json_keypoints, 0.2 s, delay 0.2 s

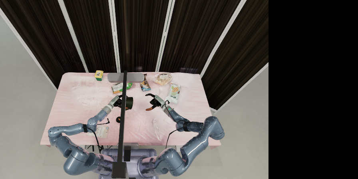R 433 -114 258, -3 100 -2, 100 3 1, 106, tips -36 52 142, -43 149 139, -42 70 87, -53 73 70, -68 73 59. L 438 30 235, 4 -97 -24, 100 5 -2, 84, tips -3 70 137, 9 140 143, 20 71 92, 35 74 76, 51 71 68. Camera -116 -31 1247, 55 1 -83, 4 -100 2
{"right": {"points": [437.2, -234.3, 260.8, 370.5, -116.4, 258.0, 496.4, -112.5, 258.7], "thumb": [-36.1, 52.2, 142.5], "index": [-42.7, 149.1, 138.7], "middle": [-42.0, 69.8, 87.3], "ring": [-53.1, 73.0, 69.8], "little": [-68.4, 72.7, 59.5]}, "left": {"points": [433.4, 146.8, 263.5, 490.1, 32.9, 233.6, 386.7, 28.0, 235.5], "thumb": [-3.0, 70.0, 137.4], "index": [9.4, 140.2, 143.2], "middle": [20.4, 71.5, 91.7], "ring": [35.3, 74.3, 76.3], "little": [50.8, 71.2, 67.6]}}

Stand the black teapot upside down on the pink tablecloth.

{"right": {"points": [438.6, -207.2, 260.9, 371.0, -89.7, 260.1, 496.9, -84.8, 260.9], "thumb": [-36.0, 52.1, 142.5]}, "left": {"points": [429.5, 133.6, 261.8, 463.2, 15.5, 248.2, 404.4, 13.4, 248.6], "thumb": [-3.0, 69.9, 137.5], "index": [9.4, 139.7, 143.3]}}
